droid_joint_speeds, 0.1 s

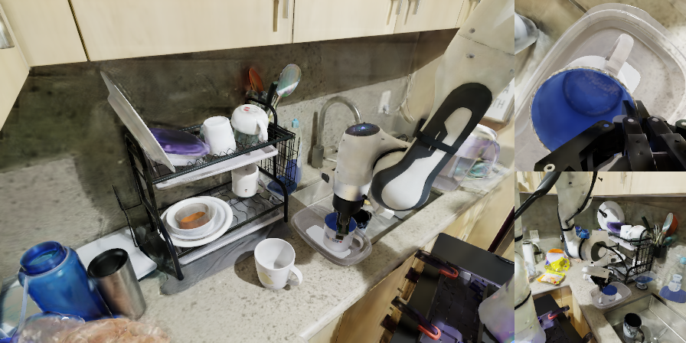R joints -11 6 12 -155 -18 163 -6, 407 19 233, 3 -7 -100, -40 91 -7, 6. Camera 219 598 791, 56 -65 -52, -76 -65 -1

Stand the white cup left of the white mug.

[-0.05, -0.35, 0.15, -0.05, 0.39, -0.27, -0.29, 1.00]
